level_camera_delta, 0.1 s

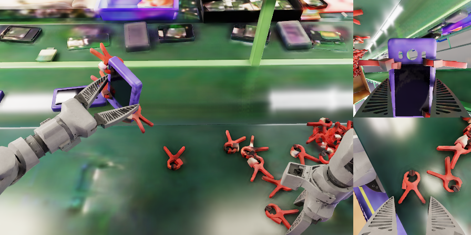R 324 791 337, -8 100 4, 45 0 89, 86. L -152 564 596, 69 0 72, -69 -30 66, 109. Camera 813, 0 75 67, 100 0 0

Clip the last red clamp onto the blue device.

R499504500500500500484 L500500500500500500461
